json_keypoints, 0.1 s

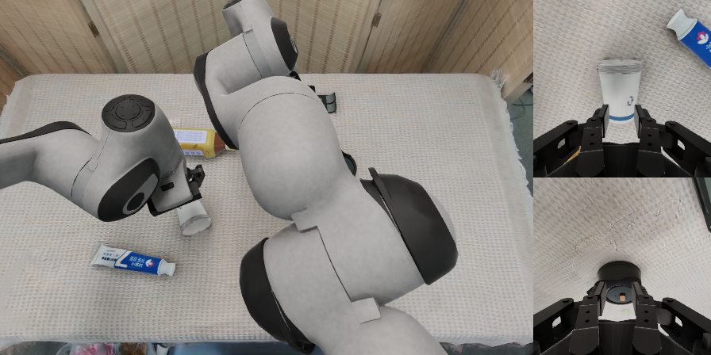R 625 -153 123, -34 -41 -85, 75 -66 2, 30. L 483 141 119, 1 1 -100, -33 94 1, 30. Camera 197 -29 856, 39 -3 -92, -7 -100 0
{"right": {"points": [666.0, -103.8, 224.2, 606.3, -136.5, 122.3, 643.5, -169.4, 123.2]}, "left": {"points": [482.7, 139.9, 238.6, 475.1, 164.6, 118.8, 491.7, 117.6, 118.5]}}

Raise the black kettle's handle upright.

{"right": {"points": [673.0, -103.5, 207.5, 612.2, -135.3, 106.0, 649.7, -167.8, 105.8]}, "left": {"points": [484.7, 138.0, 237.6, 477.0, 161.6, 117.6, 493.6, 114.6, 117.7]}}
